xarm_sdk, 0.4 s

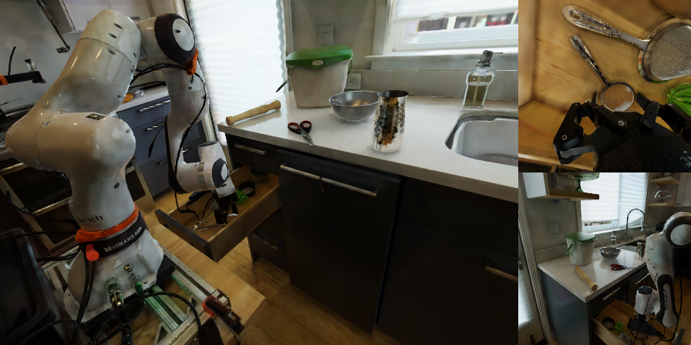R 378 105 -306, 2 -5 -100, 92 38 0, 89. Camera -81 -571 368, 60 62 -50, 66 -74 -13
arm.set_servo_cartesian([377.9, 105.1, -306.3, -179.8, 3.1, 112.4])
arm.set_gripper_position(850)

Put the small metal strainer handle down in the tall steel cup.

arm.set_servo_cartesian([375.2, 104.8, -300.8, -179.9, 3.1, 113.3])
